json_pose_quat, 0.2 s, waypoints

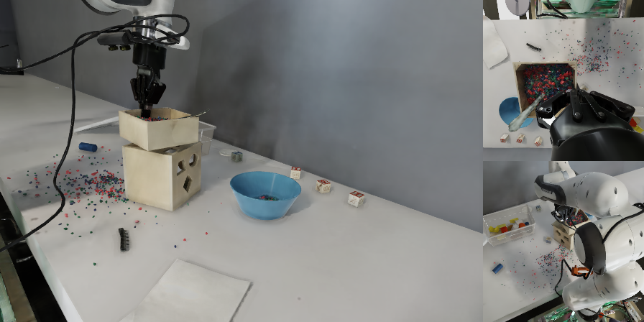R 412 -64 209, -15 -3 -99, -1 100 -2, 5. Camera 64 -744 360, 68 66 -33, 71 -70 6
{"arm": {"position": [0.412, -0.064, 0.209], "rotation": [0.074, 0.006, -0.997, 0.013], "gripper": 0.005}}

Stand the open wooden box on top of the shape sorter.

{"arm": {"position": [0.429, -0.050, 0.211], "rotation": [0.069, 0.002, -0.998, -0.002], "gripper": 0.000}}
